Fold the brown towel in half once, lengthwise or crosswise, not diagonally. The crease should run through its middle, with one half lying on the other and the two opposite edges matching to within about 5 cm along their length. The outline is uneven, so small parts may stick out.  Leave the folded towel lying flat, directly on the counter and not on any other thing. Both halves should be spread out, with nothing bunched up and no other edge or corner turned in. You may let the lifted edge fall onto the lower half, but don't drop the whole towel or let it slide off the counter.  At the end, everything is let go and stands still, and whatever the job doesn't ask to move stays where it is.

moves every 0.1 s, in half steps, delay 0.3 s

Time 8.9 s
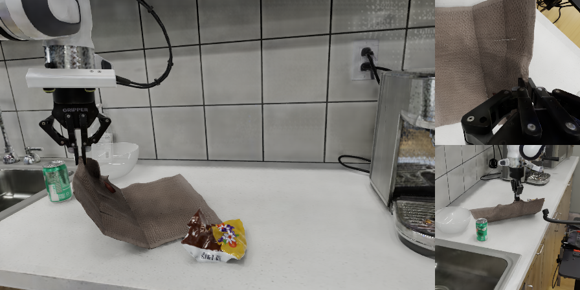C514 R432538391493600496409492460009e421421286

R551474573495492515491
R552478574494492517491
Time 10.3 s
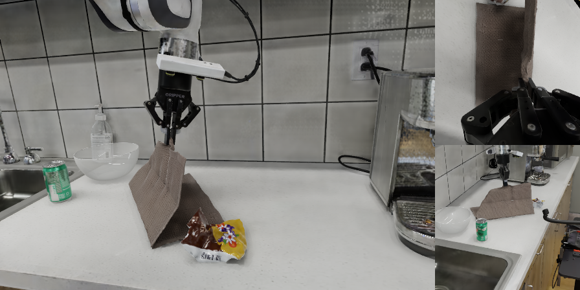C514 R472539411483598489411480459009e434433316

R520572566499492517491
R513576564501492518491
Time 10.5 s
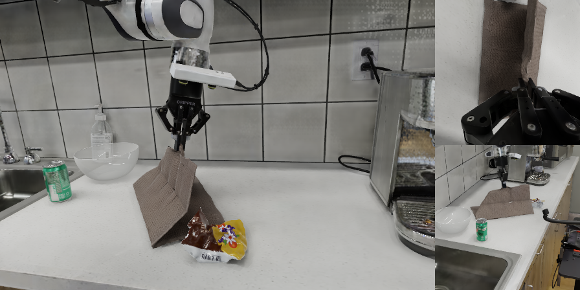C514 R478546413481597487412478459009e437439322

R505574561501492518491
R494556555502492517491
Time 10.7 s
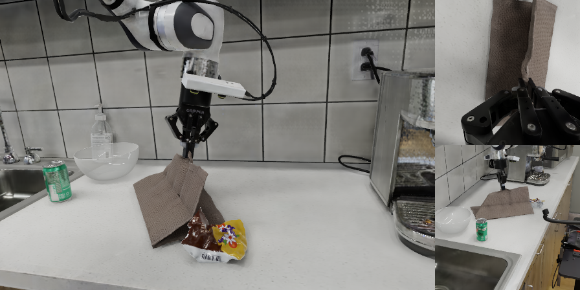C514 R482551415480597486412476459009e440443327

R484548550502492517491
R477538546504492516491
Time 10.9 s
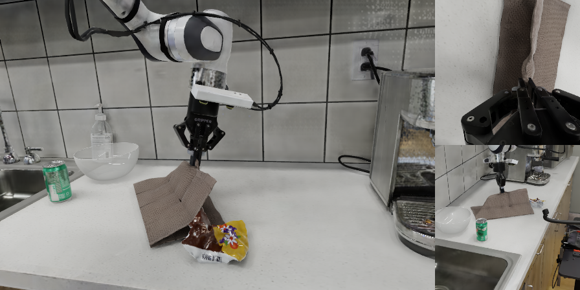C514 R485556416479597485413474459009e442447330

R471534543504494516491
R469530540504494516491
